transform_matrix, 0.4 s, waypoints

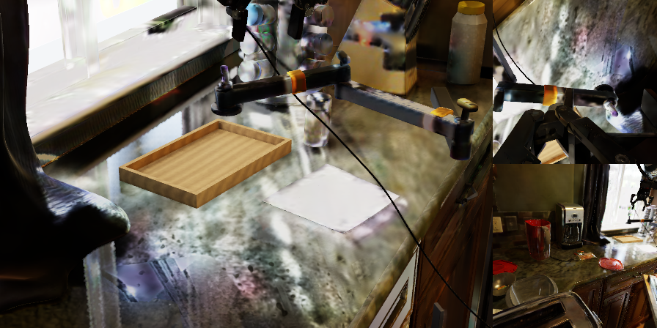R 395 227 347, 7 11 -99, -17 98 10, 66. Camera -481 484 612, 87 -23 -43, -26 -97 0
matrix: -0.983 -0.167 0.072 0.395 -0.159 0.981 0.110 0.227 -0.089 0.097 -0.991 0.347; gripper: 0.066

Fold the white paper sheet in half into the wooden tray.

matrix: -0.913 0.407 0.036 0.557 0.408 0.913 0.024 0.152 -0.023 0.037 -0.999 0.347; gripper: 0.051
